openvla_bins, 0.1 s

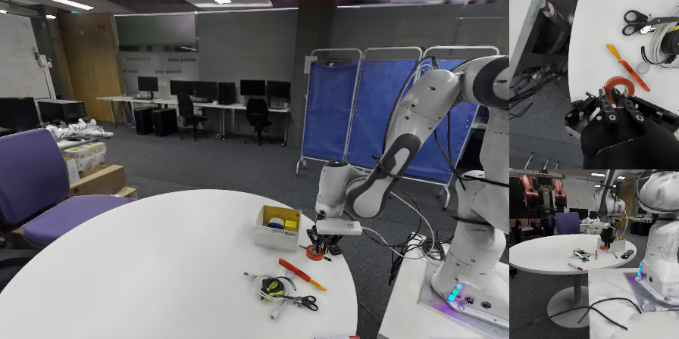R 243 295 889, -3 93 37, -100 -3 -2, 18. Camera 681, 4 -93 -37

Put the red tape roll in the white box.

122 117 131 128 124 126 1
